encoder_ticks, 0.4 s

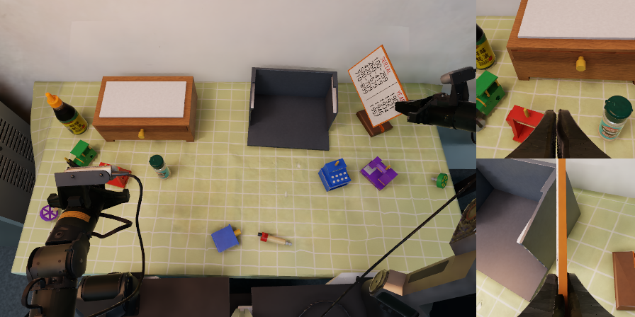R joints -35 100 -74 58 64 -77, 412 -356 219, 58 52 -63, 44 -85 -30, 4. L joints 3 32 -28 -1 34 1, 215 317 247, 83 11 -55, 10 -99 -6, 0. Camera -13 19 861, 40 2 -91, 2 -100 -1
1649,3187,1206,2708,2774,1171,4,2087,2408,1726,2040,2429,2060,0

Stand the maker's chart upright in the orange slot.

1680,3238,1164,2539,2667,1226,0,2087,2408,1726,2040,2429,2060,0
